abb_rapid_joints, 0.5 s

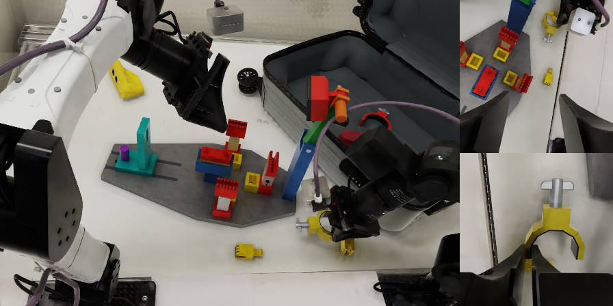R joints 53 61 33 -38 -16 -35, 100 -122 55, 1 48 -88, 100 2 3, 7. L joints -16 75 78 -70 55 39, 196 117 267, 0 -85 -53, -92 -20 33, 53. Camera -252 190 710, 63 -15 -76, -8 -99 13
T_ROB_R: MoveAbsJ [53.0,60.6,32.5,-37.9,-16.4,-34.5], vmax, fine, tool0;
T_ROB_R: g_MoveTo 6.6;
T_ROB_L: MoveAbsJ [-16.1,74.9,78.1,-69.8,55.0,39.0], vmax, fine, tool0;
T_ROB_L: g_MoveTo 52.9;

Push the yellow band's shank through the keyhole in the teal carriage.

T_ROB_R: MoveAbsJ [70.4,56.4,39.5,-30.0,-0.1,-64.9], vmax, fine, tool0;
T_ROB_R: g_MoveTo 0.0;
T_ROB_L: MoveAbsJ [-16.4,74.4,77.7,-69.8,55.0,38.5], vmax, fine, tool0;
T_ROB_L: g_MoveTo 54.0;
